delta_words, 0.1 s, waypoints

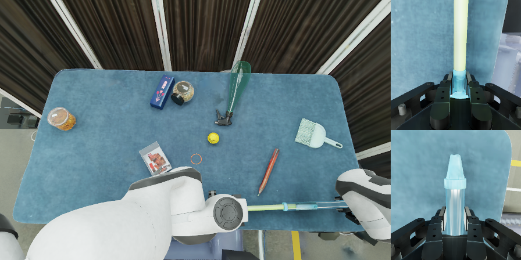R 550 822 17, -2 100 0, 4 0 -100, 26. L 69 825 -3, -3 100 1, 5 2 -100, 18. Camera 870, 1 94 35, 100 -1 0

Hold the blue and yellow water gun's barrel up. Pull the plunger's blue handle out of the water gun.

R right 9 down 19 away 2 ccw 1 tipright 1 close 26 L right 11 down 13 near 3 tipnear 1 tipright 2 close 18
